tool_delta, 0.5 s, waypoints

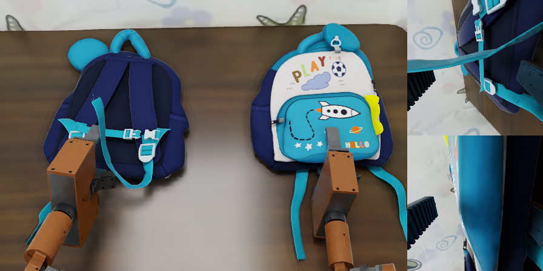R 250 900 330, 8 34 94, -3 94 -34, 87. L -195 821 294, 14 57 81, -8 82 -56, 88. Camera 957, 0 93 37, 100 0 0

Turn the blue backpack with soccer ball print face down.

R501497514499500500449 L501506502500500500500
